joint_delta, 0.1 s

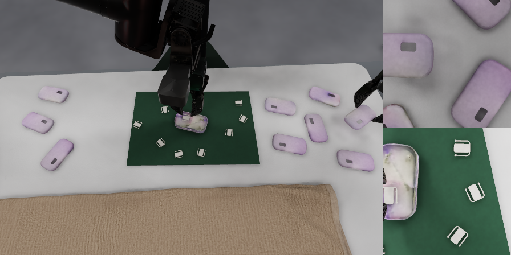R joints -75 -27 101 -102 -152 -5 -74, 393 -26 41, 11 -3 -99, -24 -97 0, 22. L joints -80 70 -100 -96 25 53 -50, 412 454 39, -1 0 -100, -86 -52 0, 47. Camera 715 -23 559, -47 1 -88, 4 100 -1

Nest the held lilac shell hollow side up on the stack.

R485502478518455531487540 L500500500500500500500492
